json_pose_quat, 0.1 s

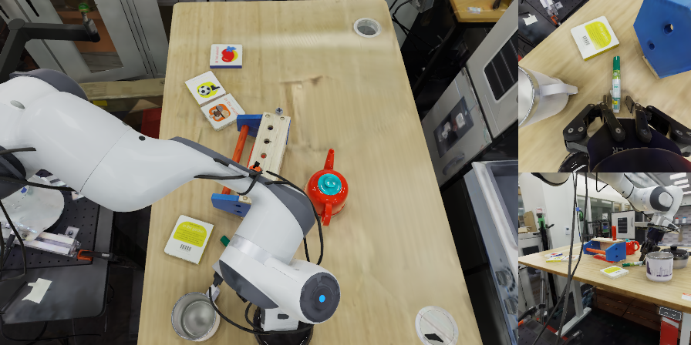R 590 -227 21, -27 32 -91, 76 65 0, 49. Camera 588 -392 848, 3 45 -89, 100 -6 1
{"arm": {"position": [0.590, -0.227, 0.021], "rotation": [0.195, -0.406, -0.888, -0.091], "gripper": 0.049}}

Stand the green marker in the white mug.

{"arm": {"gripper": 0.045}}
